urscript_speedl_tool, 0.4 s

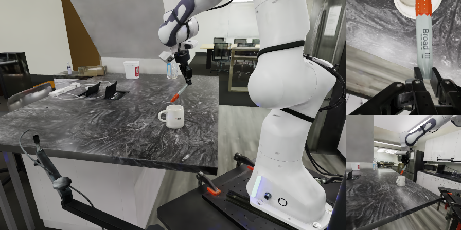R 81 288 1163, 26 96 9, -27 -2 96, 18. Camera 524, 0 38 93, 100 0 0

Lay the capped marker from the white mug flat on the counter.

speedl(in_tool([-0.001, 0.000, 0.000, 0.00, 0.00, 0.00]), a=5)
rq_move(255)
